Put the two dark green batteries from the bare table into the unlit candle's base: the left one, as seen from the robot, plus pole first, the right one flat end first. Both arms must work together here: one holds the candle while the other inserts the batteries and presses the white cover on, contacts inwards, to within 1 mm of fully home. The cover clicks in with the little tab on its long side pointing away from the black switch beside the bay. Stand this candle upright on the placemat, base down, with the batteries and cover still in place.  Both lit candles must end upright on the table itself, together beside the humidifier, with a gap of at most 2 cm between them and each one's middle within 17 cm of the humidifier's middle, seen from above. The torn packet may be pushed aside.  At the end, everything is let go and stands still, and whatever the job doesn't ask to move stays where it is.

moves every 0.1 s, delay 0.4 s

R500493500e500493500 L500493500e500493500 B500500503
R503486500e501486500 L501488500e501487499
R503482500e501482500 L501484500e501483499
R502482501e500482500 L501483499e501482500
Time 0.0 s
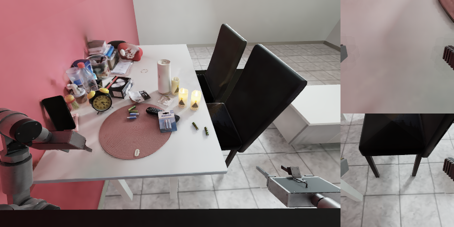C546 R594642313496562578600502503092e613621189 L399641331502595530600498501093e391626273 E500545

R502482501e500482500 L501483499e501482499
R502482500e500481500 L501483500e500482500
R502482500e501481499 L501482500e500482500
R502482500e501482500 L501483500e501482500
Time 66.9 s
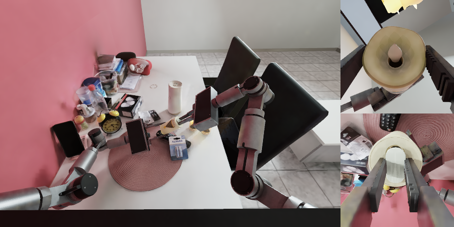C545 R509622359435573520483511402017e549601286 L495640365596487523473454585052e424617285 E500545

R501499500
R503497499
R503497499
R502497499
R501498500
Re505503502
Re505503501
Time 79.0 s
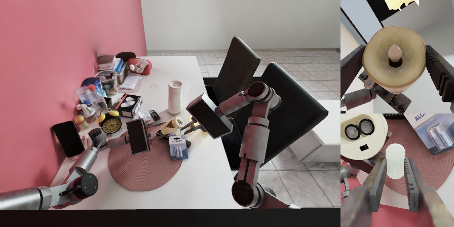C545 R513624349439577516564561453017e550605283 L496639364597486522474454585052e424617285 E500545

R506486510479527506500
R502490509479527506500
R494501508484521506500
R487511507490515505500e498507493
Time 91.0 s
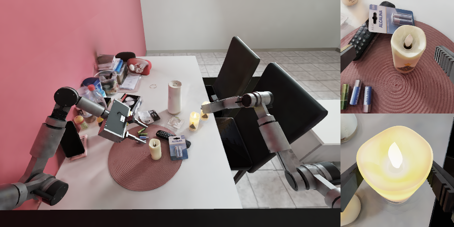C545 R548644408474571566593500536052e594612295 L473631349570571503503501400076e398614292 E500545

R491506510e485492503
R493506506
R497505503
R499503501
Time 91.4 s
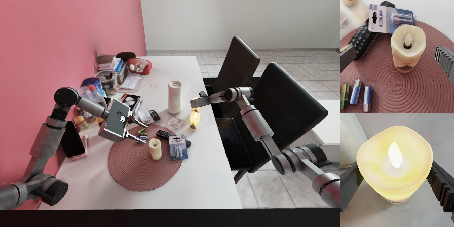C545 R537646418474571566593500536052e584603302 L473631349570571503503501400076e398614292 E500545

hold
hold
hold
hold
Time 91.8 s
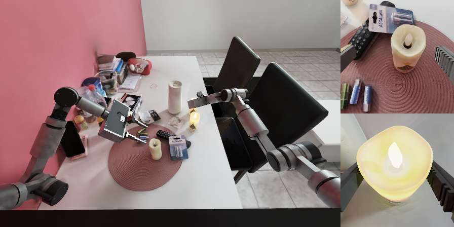C545 R535648421474570566593500536052e580600303 L473631349570571503503501400076e398614292 E500545

R500500500500500500525
R500500500500500500525
R500500500500500500521
R500500500500500500507
hold
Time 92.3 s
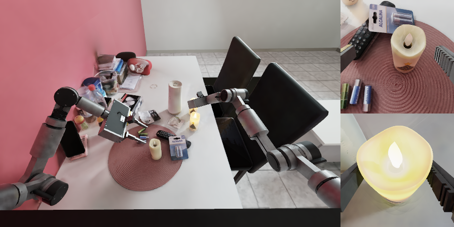C545 R535648421474570566593500536054e580600303 L473631349570571503503501400076e398614292 E500545

hold
hold
R502493495
R504487490
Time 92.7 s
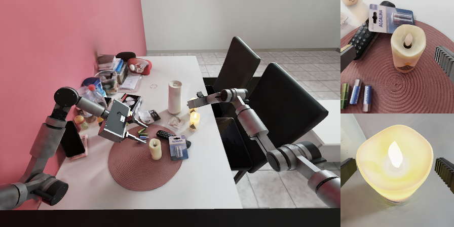C545 R535648421474570566593500536076e580600303 L473631349570571503503501400076e398614292 E500545

R507481484
R508477479
R511475474
R513474469
R509484459e503524478
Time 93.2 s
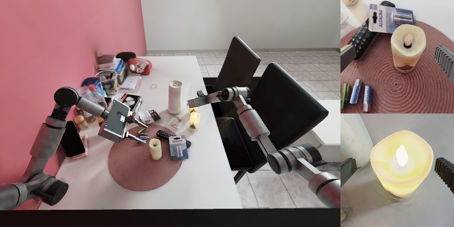C545 R535644418474570566593500537076e582603301 L473631349570571503503501400076e398614292 E500545

R505493451e500529471
R500502446
R498505446
R498506456
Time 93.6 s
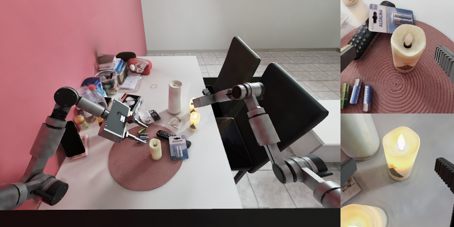C545 R538634408474570566593500537076e586608298 L473631349570571503503501400076e398614292 E500545

R498505466
R499503483
R500501495
hold
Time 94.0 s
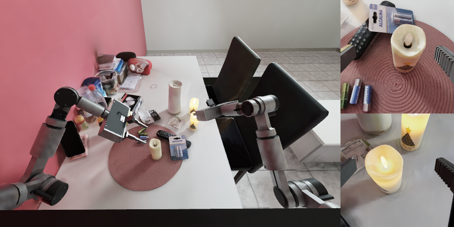C545 R539633384474570566593500537076e587621284 L473631349570571503503501400076e398614292 E500545

hold
R499504504
R497508509
R494512514
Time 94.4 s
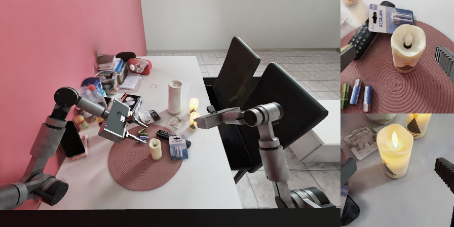C545 R538635377474570566593500537076e587624280 L473631349570571503503501400076e398614292 E500545

R493515517
R493515516
R493515515
R494514515
R494514514
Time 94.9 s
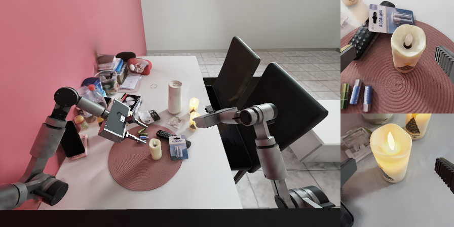C545 R538639382474571566593500536076e587624280 L473631349570571503503501400076e398614292 E500545

R496511511
R497508508
R498503505
hold
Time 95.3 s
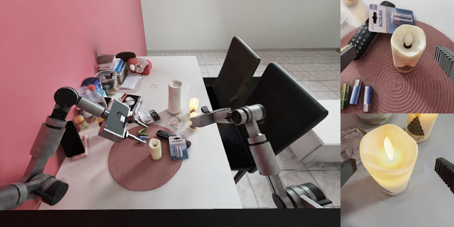C545 R535646388474571566593500536076e585623282 L473631349570571503503501400076e398614292 E500545

hold
hold
hold
R497500498500500500460
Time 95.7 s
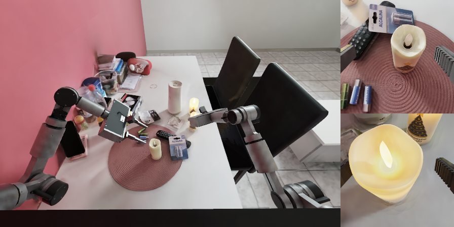C545 R534648391474571566593500536076e584622282 L473631349570571503503501400076e398614292 E500545

R495500497500500500460
R496500498500500500460
R499500499500500500460
R500495499500500500460
R500490500500500500460
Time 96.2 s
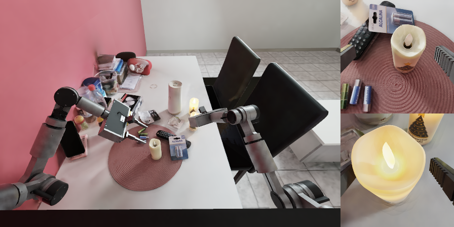C545 R533648391474571566593500536059e584622283 L473631349570571503503501400076e398614292 E500545

R503489509500500500460
R507489518
R509494526
R510500531
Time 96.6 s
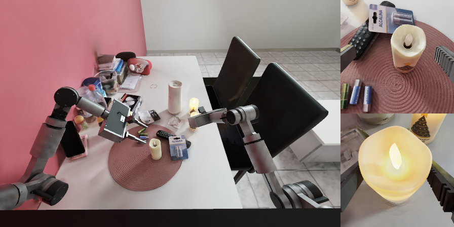C545 R533648390474571566593500537052e583621283 L473631349570571503503501400076e398614292 E500545

R507504525
R503505517
R501506511
R501505507
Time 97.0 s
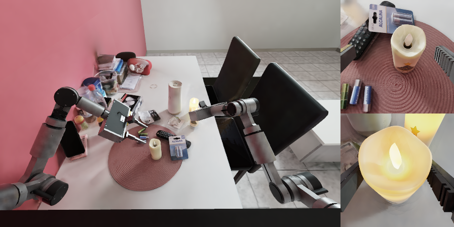C545 R534645397474571566593500537052e583618288 L473631349570571503503501400076e398614292 E500545

R500504503
R500503501
hold
hold
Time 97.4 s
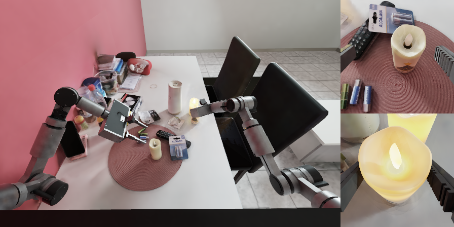C545 R537648405474571566593500537052e584614292 L473631349570571503503501400076e398614292 E500545

hold
hold
R499500500500500500525
R500500500500500500525
